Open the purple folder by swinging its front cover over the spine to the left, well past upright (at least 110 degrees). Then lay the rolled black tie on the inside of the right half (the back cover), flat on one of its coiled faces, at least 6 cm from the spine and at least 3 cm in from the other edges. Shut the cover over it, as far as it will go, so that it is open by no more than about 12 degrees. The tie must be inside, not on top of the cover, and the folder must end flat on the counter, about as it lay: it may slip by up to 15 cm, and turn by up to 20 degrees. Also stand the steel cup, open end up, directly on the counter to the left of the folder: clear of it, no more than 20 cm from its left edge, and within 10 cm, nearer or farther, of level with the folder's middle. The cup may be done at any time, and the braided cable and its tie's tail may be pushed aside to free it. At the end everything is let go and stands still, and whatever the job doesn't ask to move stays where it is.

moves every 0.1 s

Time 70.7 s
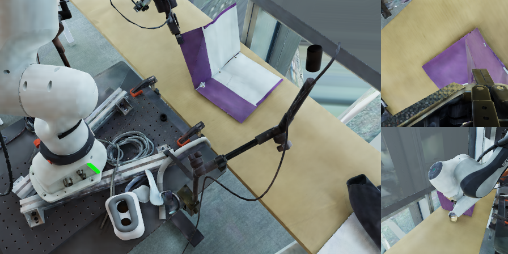C559 R491700463535578448499556583002e433573411

hold
R500498499
R500498499
R499498499
R499498499
R499498499
R499498499
R499498499
R499498499
R499498499
R499498499
R498499499
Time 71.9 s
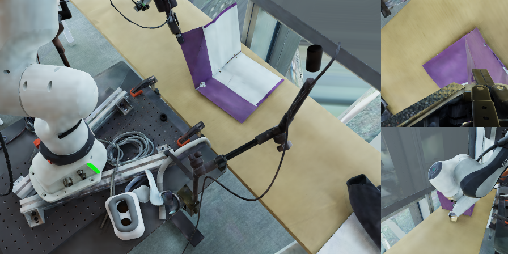C559 R491700463536578448499556583002e432573411

R498500498
R498500498
R498500498
R498500498
R499500498
hold
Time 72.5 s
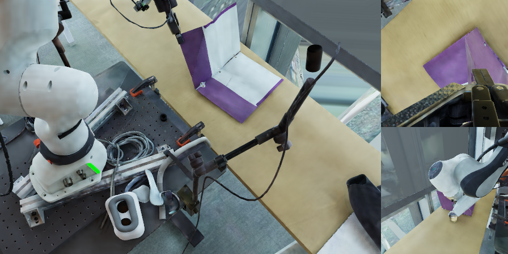C559 R491700463535578448500556583002e432573411

hold
hold
hold
hold
R492508503504500505540
